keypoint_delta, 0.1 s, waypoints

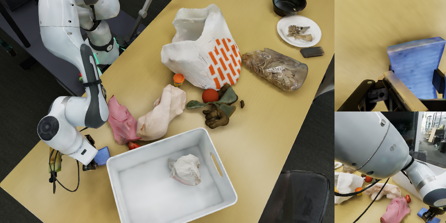R -289 1000 294, 14 99 3, -16 -1 99, 55. Camera 1012, 0 89 45, 100 0 0

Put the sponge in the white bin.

R497456501492500538504501459
